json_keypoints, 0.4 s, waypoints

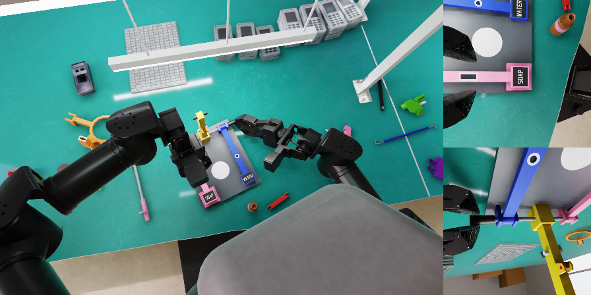R 474 -72 38, 60 67 -43, 49 12 87, 15. L 325 96 73, -26 -8 -96, -24 97 -2, 43. Camera 168 51 861, 27 -6 -96, -21 -98 0
{"right": {"points": [402.1, -152.8, 90.3, 465.8, -74.6, 22.9, 483.0, -70.2, 53.5]}, "left": {"points": [356.6, 105.2, 188.9, 318.0, 126.2, 72.9, 332.8, 64.9, 74.0]}}

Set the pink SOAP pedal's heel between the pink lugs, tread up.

{"right": {"points": [400.8, -146.8, 90.3, 468.3, -67.7, 29.6, 478.0, -65.2, 46.9]}, "left": {"points": [357.2, 105.7, 190.2, 318.9, 127.7, 74.1, 334.0, 65.3, 75.0]}}
